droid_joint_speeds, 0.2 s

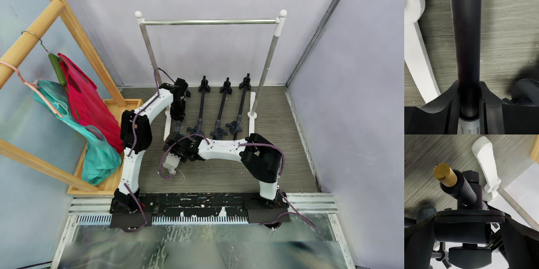R joints 63 109 72 -14 15 -96, 287 95 100, 49 43 -75, 26 75 60, 74. L joints -26 134 120 -62 -5 -20, 434 100 62, 24 -1 -97, -9 -100 -1, 20. Camera -111 -19 849, 49 0 -87, -3 -100 -1

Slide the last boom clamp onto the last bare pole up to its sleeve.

[-0.21, 0.13, 0.15, 0.02, -0.14, -0.17, 0.62, 0.00, 0.00, 0.00, 0.00, 0.00, 0.00, 1.00]
